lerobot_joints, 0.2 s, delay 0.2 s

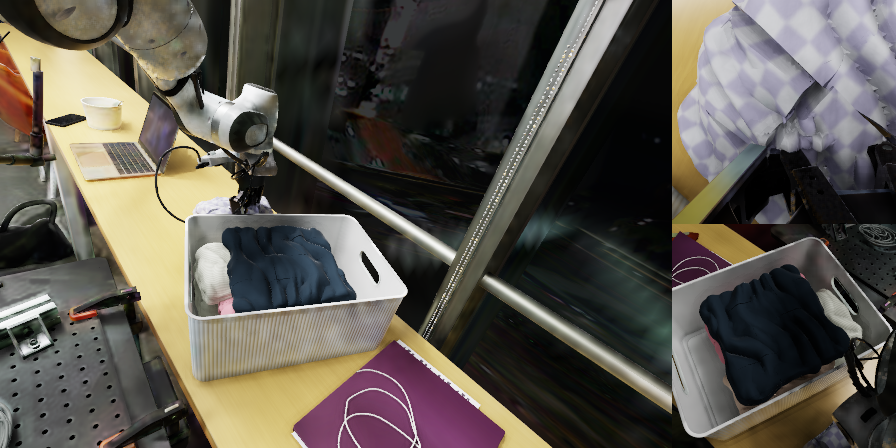R joints 18 52 9 -82 -8 134 81, 648 313 59, -1 3 -100, 79 62 1, 39. Camera 292 -411 548, 60 63 -49, 78 -58 21
{"j1.pos": 17.8, "j2.pos": 52.5, "j3.pos": 9.3, "j4.pos": -82.3, "j5.pos": -8.4, "j6.pos": 133.5, "j7.pos": 81.2, "grip.pos": 44}

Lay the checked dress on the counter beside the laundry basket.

{"j1.pos": 18.8, "j2.pos": 55.7, "j3.pos": 7.6, "j4.pos": -80.2, "j5.pos": -9.7, "j6.pos": 134.5, "j7.pos": 81.3, "grip.pos": 0}
